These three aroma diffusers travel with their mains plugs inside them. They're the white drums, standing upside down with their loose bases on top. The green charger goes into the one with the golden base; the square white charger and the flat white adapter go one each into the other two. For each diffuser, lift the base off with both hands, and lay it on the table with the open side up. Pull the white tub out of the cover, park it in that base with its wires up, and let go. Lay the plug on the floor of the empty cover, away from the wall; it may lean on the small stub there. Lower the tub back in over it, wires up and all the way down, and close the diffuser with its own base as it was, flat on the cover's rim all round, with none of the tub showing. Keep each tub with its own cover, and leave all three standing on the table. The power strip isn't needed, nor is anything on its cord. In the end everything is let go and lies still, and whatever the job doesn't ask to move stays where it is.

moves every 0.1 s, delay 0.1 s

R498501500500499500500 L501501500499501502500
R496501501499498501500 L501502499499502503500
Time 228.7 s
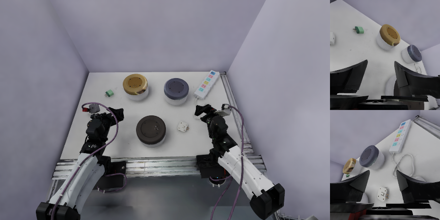C560 R558676355503516599584552488087 L429675348501518598586450509087

R487504502497493502500 L503507497496508510500
R479506502495488504500 L505511496493514517500
R465507502493480507500 L510515492490525527500
R456505501492475511500 L512518489488532533500
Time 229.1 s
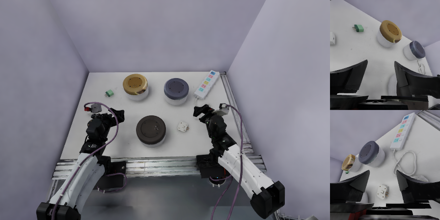C560 R554680355497522597585552491087 L430678347505523597590458506087

R448501499491470515494 L516521484488541536494
R442494497491467518494 L519524479487547536494
R438485493491465522492 L520525473489553533493
R436480490491463524500 L522524470491557529500
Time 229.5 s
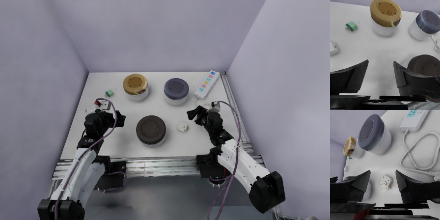C560 R543689353471539587581558501081 L432683344525541588597487479081

R436478484488461526494 L525522465495561521500
R437477480486460528500 L528519461497564514500
R441474474483458530494 L533513458501564503495
R444472469482456532500 L536507456505563493495
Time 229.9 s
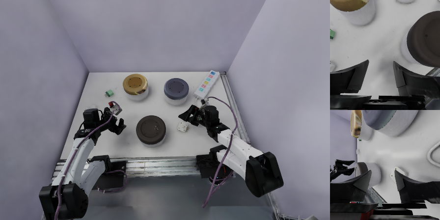C560 R527692347438547562566575509075 L436691337552559562576502435079

R453468467481456533494 L539498457508556482493
R460468465480456533500 L540491457510548473500
R471468468482461530495 L537482464511535469500
R480469471484466527500 L533477471511525468500
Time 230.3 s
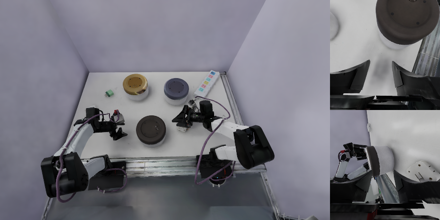C560 R514691338410539521540591504069 L444696328580553528534498406072

R488471478491474521500 L526475480509515473500
R493474485496481516500 L519476487507508478500
R496477492500488511500 L513478493505503484500
R497481496502492508500 L509481495502500488500
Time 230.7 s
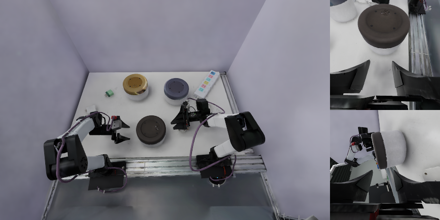C560 R511688333403524497525597496067 L449694322592536515516501401071

R498485498503495506500 L507484497500499490500
R498487499503496505500 L506485497498498491500
R498488500502496504500 L506486497497498491500
R499490500502497503500 L505488497497498492500
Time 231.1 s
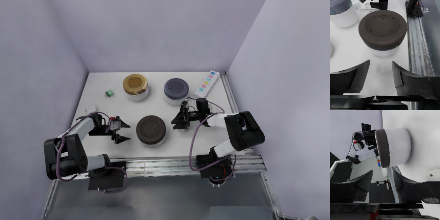C560 R511686332402521494521598497067 L450692322594531515515503401071

R499493500502498502500 L504491498497498494500
R500498499 L502495498498499497500
L501498499
hold
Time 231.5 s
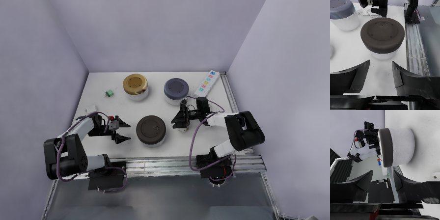C560 R510683332402518492518598499067 L451690321595526516517501401071

hold
hold
R497501499 L503502501
R493501499500500501500 L506502502
R485501497499500504500 L514502504
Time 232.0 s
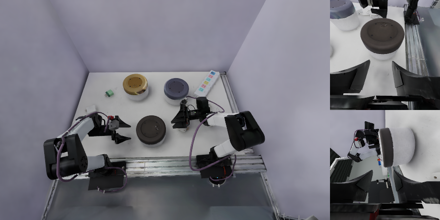C560 R510683332402518492518598500067 L452689322595526517517500402071

R478502495499501506500 L521502505
R479504495498502506500 L521503506
R482500499499504506500 L517502510
R489495506502505505500 L509503512499497499500
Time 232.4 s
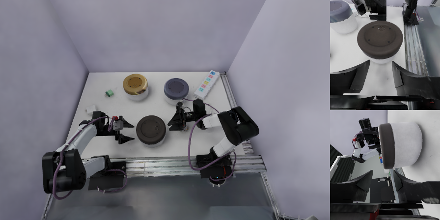C560 R505684329402513487513599497067 L457689321595526515515501401071

R494495507502505503500 L504504510499497500500
R497498505502505501500 L501504507
R498501504500505500500 L501504505
R499503503500504499500 L501505503
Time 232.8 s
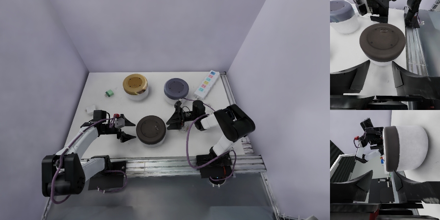C560 R503682330401509489509600499067 L459688323595525516517498402071

R499504502499504499500 L501505502
R499505501499503499500 L500505501
R499504501 L500503502
R500502501 L499503502
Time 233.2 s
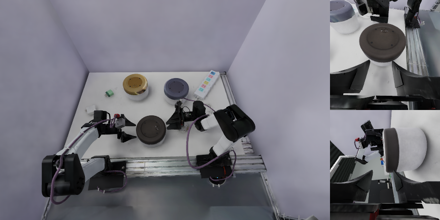C560 R503683330401509491509600499067 L459689323595525517517499402071

L499503501
L499503500
L499502500
hold
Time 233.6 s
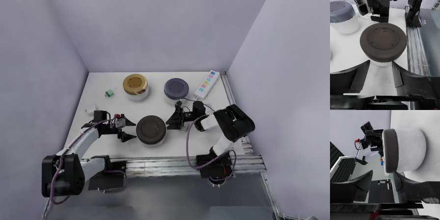C560 R502683331401509492510600499067 L459689324595525517518500402071

hold
hold
hold
hold
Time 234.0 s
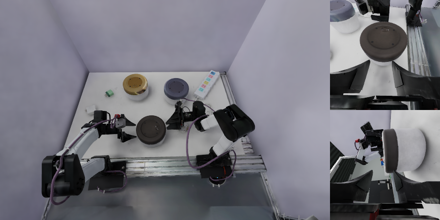C560 R502683331401510492510600499067 L459689324595526517518500402071

R500500500
R499500500 L502499499
R496500500 L504499498499501499500
R494500500 L507498498500502498500
R492498500 L508499498
R490497501502500500500 L509498499
R491496503 L507497500501501498500
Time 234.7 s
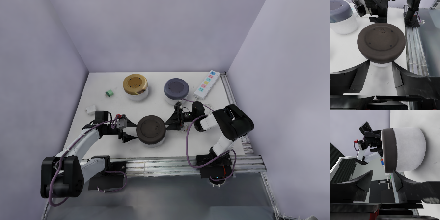C560 R502684330401510491510599497067 L461689322595526515516499401071

R493495504503501501500 L505496503
R493495504 L504497501500501497500
R494495504503501501500 L504497499500502497500
R494493504503501501500 L504495500501502497500
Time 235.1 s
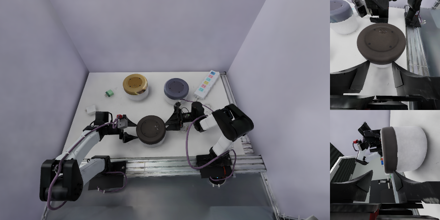C560 R501684329401510491510599497067 L461690323595526516517500401071

R494491504503501501500 L504493500501502497500
R494484504503501501500 L504489500501502497500
R493477504504501502500 L504485500502503496500
R493470503504501502500 L504481500502503496500
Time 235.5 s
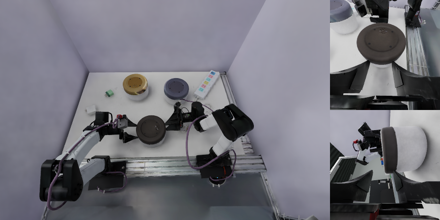C560 R501684329401510491511599497067 L461689323595526517517499402071

R493466503505500502500 L504478500502503496500
R490467503504500502500 L502478500503503496500
R488470503503500502500 L500479500503503495500
R484477502 L497484499502503495500
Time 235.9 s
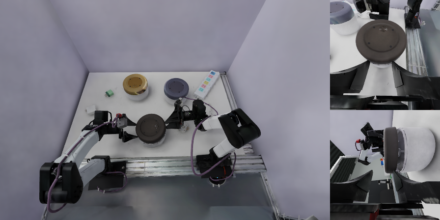C560 R501677329401509492509600500067 L461687323595527517518500402071

R480481501 L494487498502503494500
R479482500 L492488498502503493500
R478482499 L492487497503503492500
R480485500502500498500 L497489497504503491500
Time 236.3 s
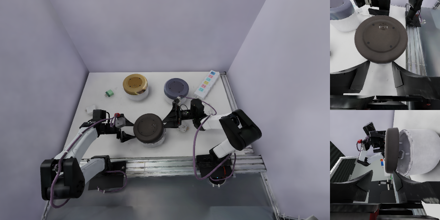C560 R497675329401510493510600500067 L458688323594529517519497402071

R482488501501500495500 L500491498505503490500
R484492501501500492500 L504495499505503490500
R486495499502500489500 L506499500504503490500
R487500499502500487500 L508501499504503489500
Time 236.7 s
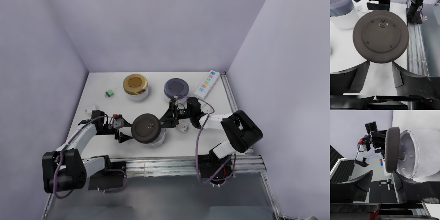C560 R493674329401514491514599499067 L455690323594530517518498402071

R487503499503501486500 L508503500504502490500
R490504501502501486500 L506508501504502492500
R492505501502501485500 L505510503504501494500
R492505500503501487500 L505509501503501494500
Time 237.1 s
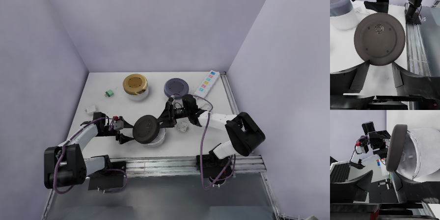C560 R490674329404525491525597499066 L456693322595526517517499402072

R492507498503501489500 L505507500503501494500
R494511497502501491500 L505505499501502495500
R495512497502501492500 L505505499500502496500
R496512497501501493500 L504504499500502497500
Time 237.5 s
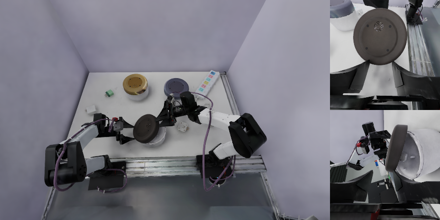C560 R490673329405530491530595501066 L456694323596523518518501402072

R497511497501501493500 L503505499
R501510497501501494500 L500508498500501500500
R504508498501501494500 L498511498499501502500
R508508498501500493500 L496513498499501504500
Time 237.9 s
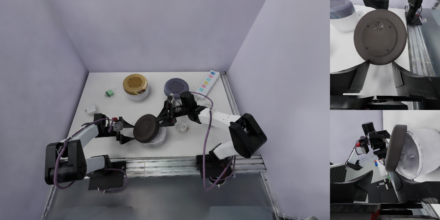C560 R490673329405531491531595501066 L456694323596521518518501402072

R512507498501500493500 L494516497498500505500
R516509499502498490496 L494515497498500505500
R518507500503496489500 L495511497498500504500
R516502502505496490495 L497505497
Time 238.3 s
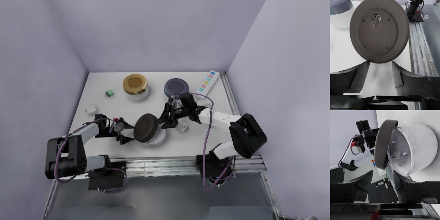C560 R493678328408539490539592500064 L455698323596525517517501401071

R512499501505496493500 L498503497
R508499499503497495500 L498502497
R505498499502498497500 L499501498
R502495502 L499501498
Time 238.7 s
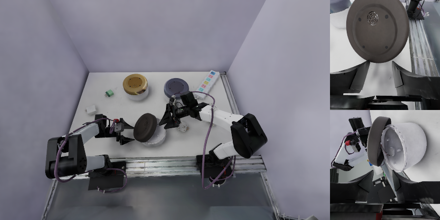C560 R496680328412545487545589504061 L455698322595526516516502401071

R501492504
R500491505
R500491505
R500492504
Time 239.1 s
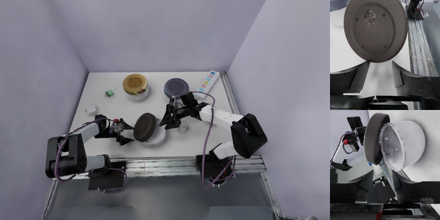C560 R496680328412546487546589504061 L455699322595526516517500401071

R500495502
R500498500
R500498500
R500498500
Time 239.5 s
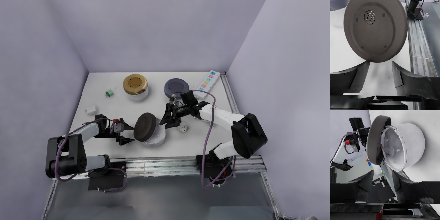C560 R496679329412546488546589505061 L455699322595526516517500401071

R500498500
R500498500
R500498500
R500498500
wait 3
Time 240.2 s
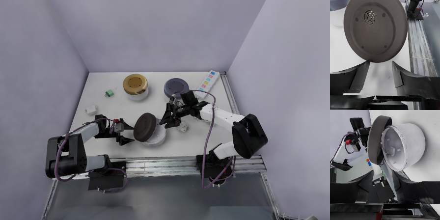C560 R496678329412546488546589506061 L455699322595526516517500401071

hold
R497498500500501498500
R494496500499503495500
R488490500499506489506
R483486499497510484506
R480485497496512481509
R481488497494515478505
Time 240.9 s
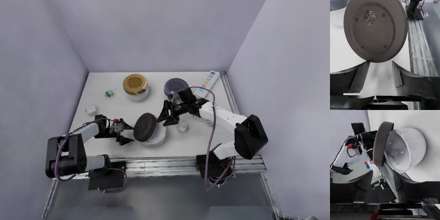C560 R492673330415553493552585507066 L455699322595526516517500401071

R488497498493515480505
R493504499493513482500
R499513499492510486500
R502517499493507489500
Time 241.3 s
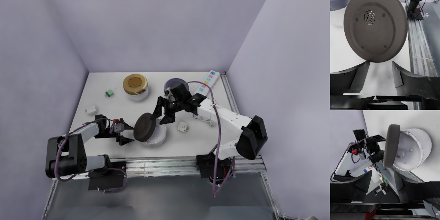C560 R487666330423563502563577501071 L455699322595526516517500401071

R501517499494505492500
R499514498495503494500
R498512498496502496500
R497511497496501496500
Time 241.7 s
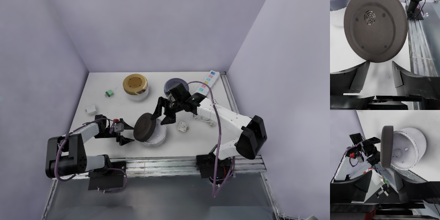C560 R488668330427568503568574497071 L455699322595526516517500401071

R497509498497500497500
R499505499
R500501500
R500498500
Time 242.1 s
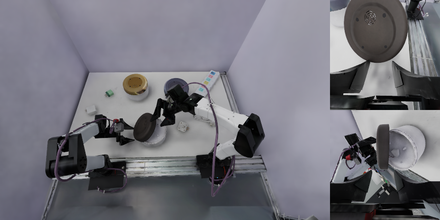C560 R488671329429570501570571494071 L455699322595526516517500401071

R499497500
R500498500
R500498500
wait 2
R499500500
R497502501
R493506502500501500500
R490509503
R487512503
R486514505
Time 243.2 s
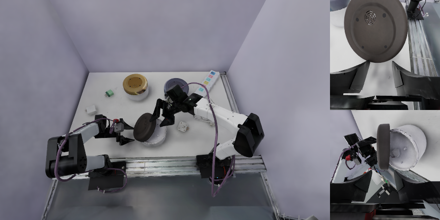C560 R487672329429571501571571494071 L455699322595526516517500401071

R485515505
R485515505
R486516504501501501491
R487516504500501501491
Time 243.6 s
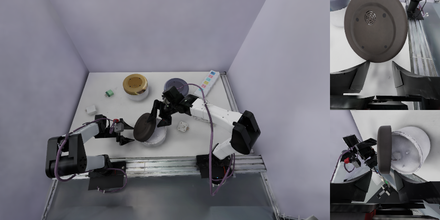C560 R483674329429571501571571494071 L455699322595526516517500401071

R490515503500501501490
R493514503
R496513501
R498512501
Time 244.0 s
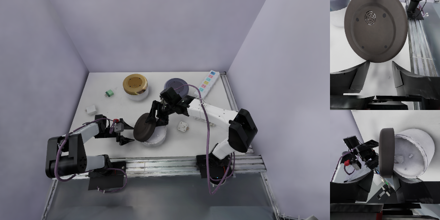C560 R480676330428570502570572494060 L455699322595526516517500401071

R499512500
R500512500
R500512500
R501513499
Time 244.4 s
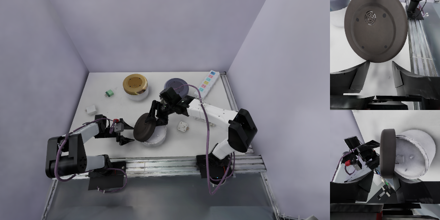C560 R479676330428569502569572494060 L455699322595526516517500401071

R501511499
R500507499
hold
hold
